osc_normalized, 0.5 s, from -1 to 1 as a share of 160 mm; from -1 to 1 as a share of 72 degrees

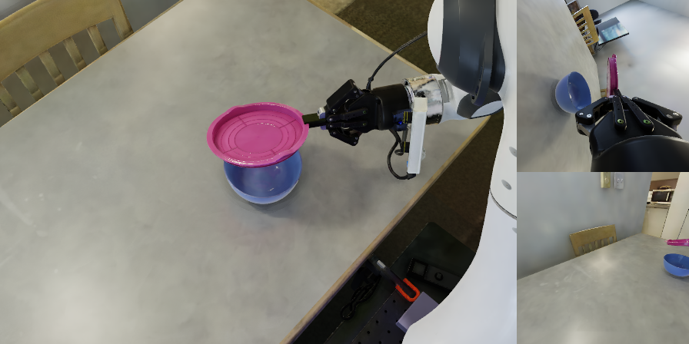R 424 -178 188, 60 80 -6, 29 -15 94, 1. Camera 120 270 950, 34 -36 -87, -73 -69 0

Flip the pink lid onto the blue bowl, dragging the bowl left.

[-0.001, 0.002, 0.000, 0.343, 0.465, -0.035, 1.00]
